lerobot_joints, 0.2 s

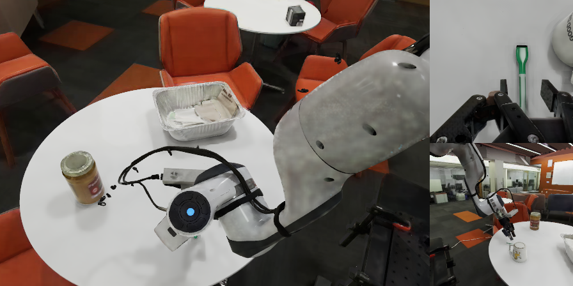R joints 31 55 -16 -102 -41 154 -61, 627 113 63, 25 -43 -87, -87 -50 0, 46. Camera 412 458 769, 31 -63 -71, -86 -51 7
{"j1.pos": 30.7, "j2.pos": 55.3, "j3.pos": -15.6, "j4.pos": -101.6, "j5.pos": -41.2, "j6.pos": 154.0, "j7.pos": -61.0, "grip.pos": 52}

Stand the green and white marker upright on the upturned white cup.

{"j1.pos": 31.0, "j2.pos": 55.8, "j3.pos": -16.0, "j4.pos": -101.2, "j5.pos": -41.1, "j6.pos": 154.3, "j7.pos": -61.0, "grip.pos": 53}
